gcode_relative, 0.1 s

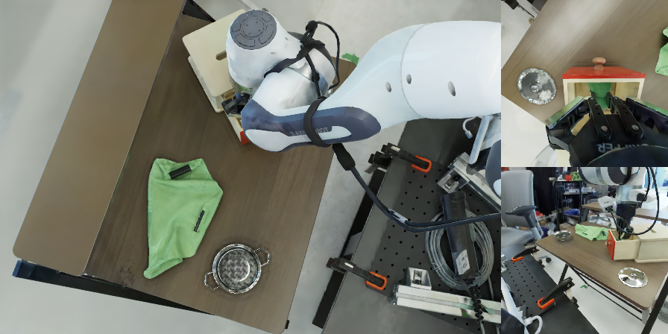R 658 -61 63, -2 2 -100, 57 82 0, 24. Camera 499 255 1102, 10 -19 -98, -89 -46 0

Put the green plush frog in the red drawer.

G91 G1 X0.0 Y0.0 Z0.0 A0.0 B0.0 C0.0 S0.0
